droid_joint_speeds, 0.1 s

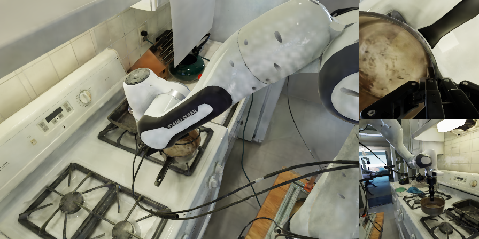R joints 0 6 7 -131 -11 133 39, 507 41 113, -5 -12 -99, 39 91 -13, 4. Camera 151 396 783, 43 -56 -71, -79 -61 0

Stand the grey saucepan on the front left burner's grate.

[0.16, 0.07, 0.11, 0.10, 0.00, -0.07, 0.27, 1.00]
